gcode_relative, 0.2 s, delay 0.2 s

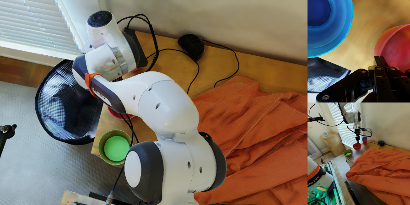R 494 226 71, -24 -16 -96, -76 -58 29, 2. Camera 196 6 1338, 22 7 -97, 30 -95 0

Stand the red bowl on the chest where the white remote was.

G91 G1 X0.0 Y0.0 Z0.0 A0.0 B0.0 C0.0 S23.7
